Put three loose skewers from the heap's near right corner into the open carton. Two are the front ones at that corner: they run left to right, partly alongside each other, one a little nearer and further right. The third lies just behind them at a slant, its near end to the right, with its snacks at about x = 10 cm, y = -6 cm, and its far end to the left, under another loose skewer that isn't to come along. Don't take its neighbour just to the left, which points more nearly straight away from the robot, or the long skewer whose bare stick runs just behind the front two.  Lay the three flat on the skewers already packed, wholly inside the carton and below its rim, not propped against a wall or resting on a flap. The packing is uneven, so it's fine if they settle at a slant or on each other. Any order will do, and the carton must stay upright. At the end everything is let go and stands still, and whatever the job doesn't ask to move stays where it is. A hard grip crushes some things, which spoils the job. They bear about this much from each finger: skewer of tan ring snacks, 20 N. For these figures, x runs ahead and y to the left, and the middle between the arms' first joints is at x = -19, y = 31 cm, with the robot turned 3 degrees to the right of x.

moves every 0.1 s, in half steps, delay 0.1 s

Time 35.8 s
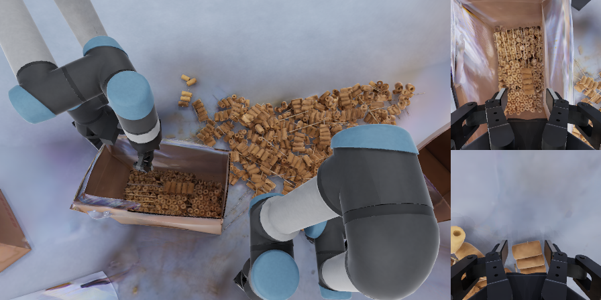C566 R579774294476596513433494426048 L454684326491600500520502598052

R496502501
R496502501
hold
hold
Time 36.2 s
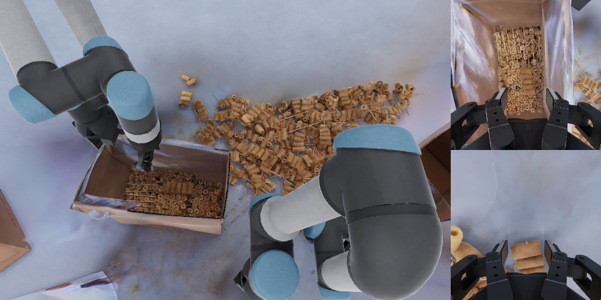C566 R579774294476596513433493426048 L454684326491600500520501598052

hold
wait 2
R501498499500500500492
R501498499500500500492
R501498499500500500492
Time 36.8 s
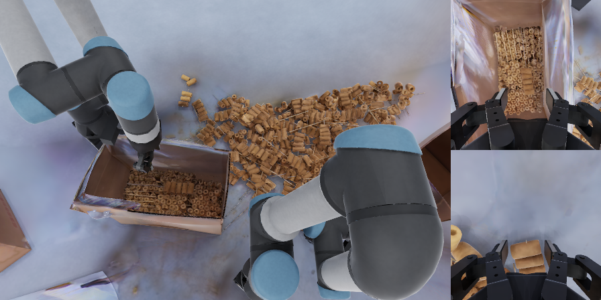C566 R579774294476596513433493426046 L454684326491600500520501598052

hold
hold
hold
hold
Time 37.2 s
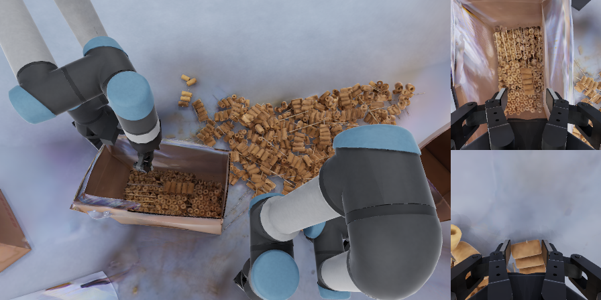C566 R579774294476596513433493426041 L454684326491600500520501598052

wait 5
R510500493
R518498487
R523498481
R525498477
R525498477
R524498478
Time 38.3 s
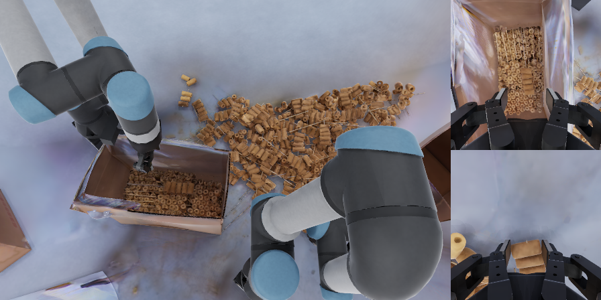C566 R582774292476596513433493426041 L454684326491600500520501598052

R522498480
R521498481
R518498484
R516486485
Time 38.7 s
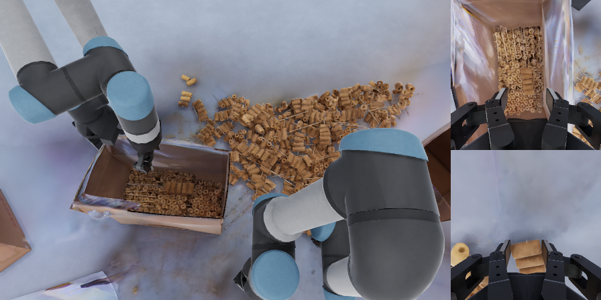C566 R585774289476596513433493426041 L454684326491600500520501598052

R513476488
R512464489
R513460491
R507468493
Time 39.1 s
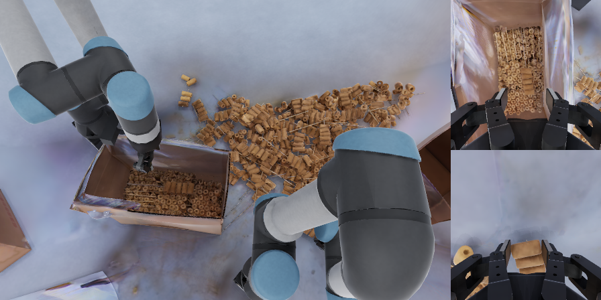C566 R586770288476596513433493426041 L454684326491600500520501598052

R506478495
R503488497
R501494499
hold
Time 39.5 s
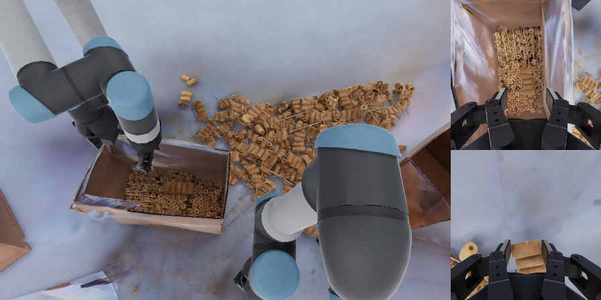C566 R587768287476596513433493426041 L454684326491600500520501598052

hold
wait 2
R503496506
R512486519501506499500
R524470538504514499500
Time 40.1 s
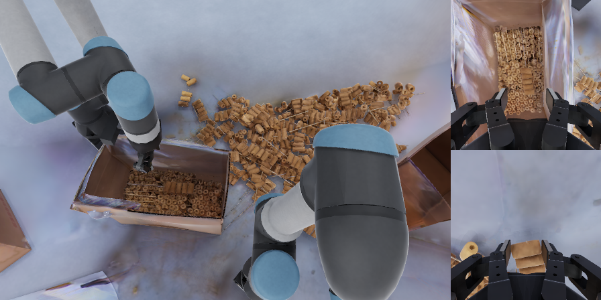C566 R587768287476596513433493426041 L454684326491600500520501598052

R537448564506522500500
R546424591508532500500
R547396619511538503500
R541370642514544506500
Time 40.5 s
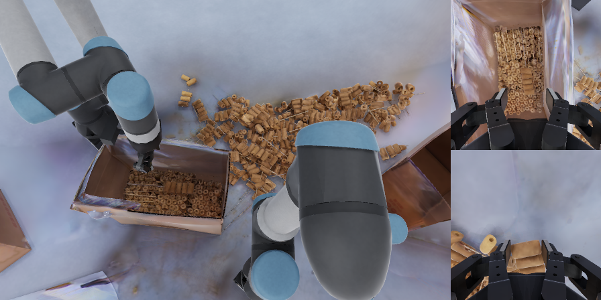C566 R593759297478596519425496435041 L454684326491600500520501598052

R527344660517548509500
R510322670518550513500
R487308672519550518500
R480348632514536515500
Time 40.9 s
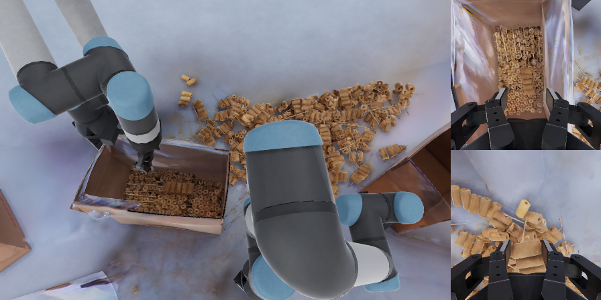C566 R596742314479593529414496449041 L454684326491600500520501598052

R464346626513534518500
R451350615512532519500
R443350609512530519500
R441362595510526520500
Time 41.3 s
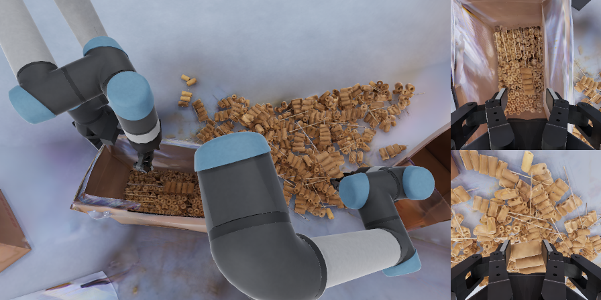C566 R591724329477590537408492462041 L454684326491600500520501598052

R449392574508520514500
R463428548505512512500
R478458529503508506500
R487478515
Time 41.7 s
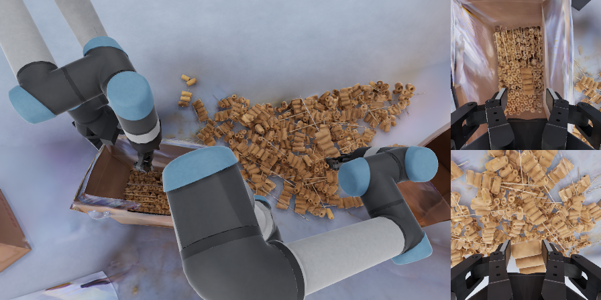C566 R586711338475587542406488469041 L454684326491600500520501598052

R494490508
R497496506
R498498504
hold
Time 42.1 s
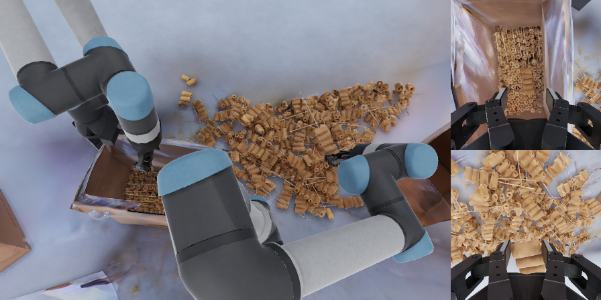C566 R585710338475587542406487470041 L454684326491600500520501598052

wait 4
L504498499
L516494494500504500500
L537488487499510499500
L563482480499516496500
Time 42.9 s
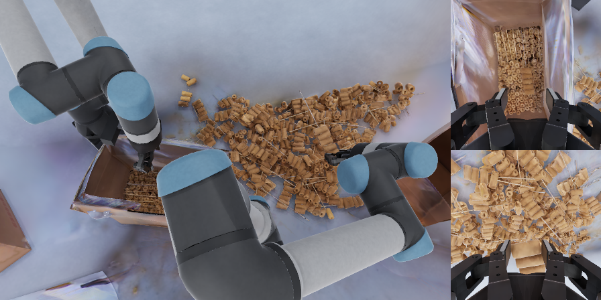C566 R585710339475587542406487470041 L455684325491600500521501598052

L593476474499520496500
L623474471497526494500
L651472470499532493500
L680474471499536493500
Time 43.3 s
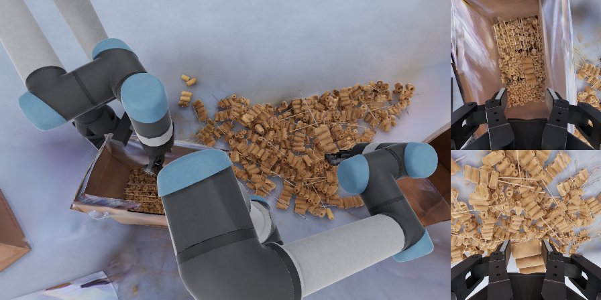C566 R585710339475587542406487470041 L466681322493600500530502595052

L703480476500540492500
L724486487500544492500
L742496500500548492500
L755506518502550490500
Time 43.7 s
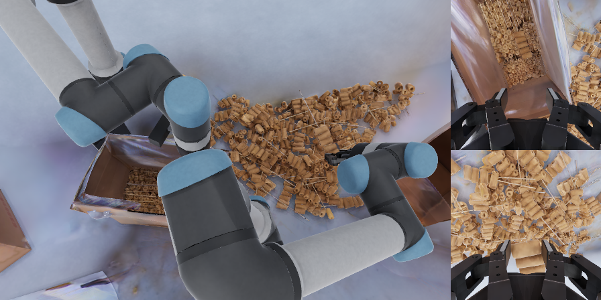C566 R585710339475587542406487470041 L494678319497600501548500588052

L700510520502538493500
L705520534503538494500
L712528550505540493500
L728540568506544495500
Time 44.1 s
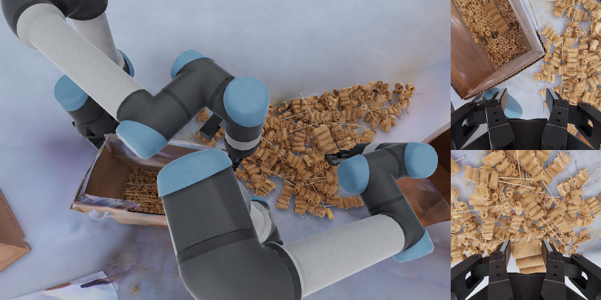C566 R585710339475587542406487470041 L520680322500600503563498578052

L740550587506546495500
L685542574506536495500
L680550587507534496500
L673554596507534496500
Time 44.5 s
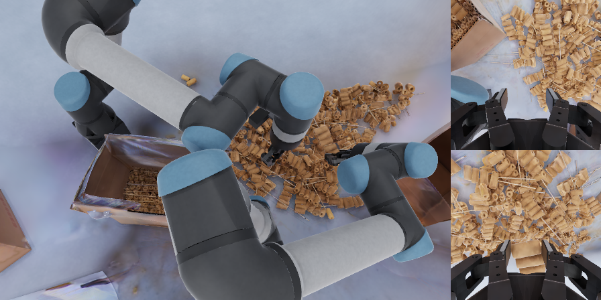C566 R585710339475587542406487470041 L543685330502600504574495567052

L675562608509534498500
L669566616507534499500
L652566615507532499500
L631560607507528499500
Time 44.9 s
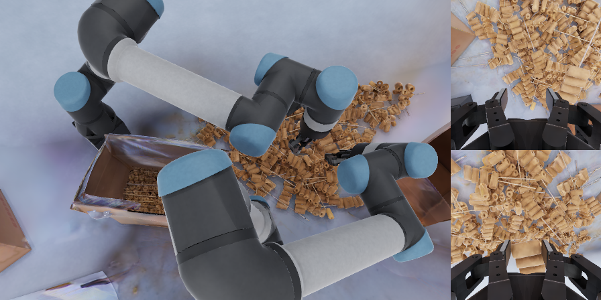C566 R585710339475587542406487470041 L563692342504600507583493556052

L604552592506524500500
L575538570504518499500
L548526546503510500500
L527516529503506500500
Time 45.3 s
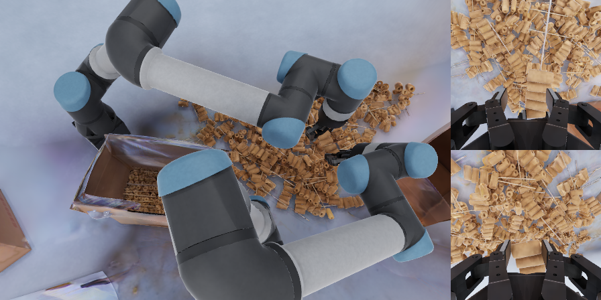C566 R585710339475587542406487470041 L575698352505599509588491547052

L515510516
L508506509
L505504506
L504502504
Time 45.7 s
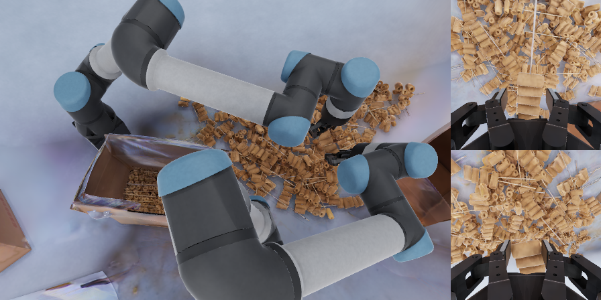C566 R585710339475587542406487470041 L576698353505599509588491546052

L501502504
hold
hold
hold
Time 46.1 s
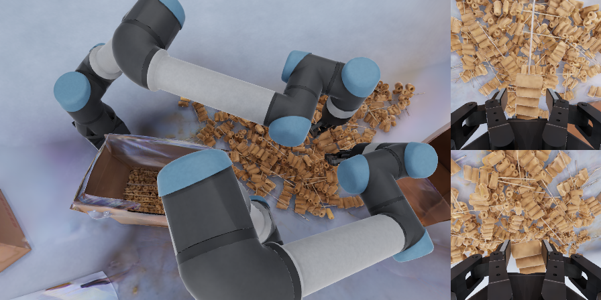C566 R585710339475587542406487470041 L576699354505599510588491546052

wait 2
L501528504
L504580516499502501500
L506606521
L505594520
L502568514
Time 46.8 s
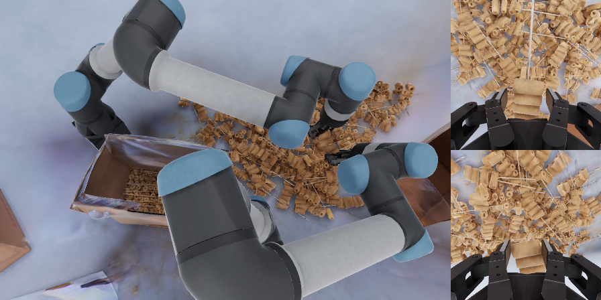C566 R585710339475587542406487470041 L577707356505599509588491546052

L501540507
L500522503
L500512500
L500506500
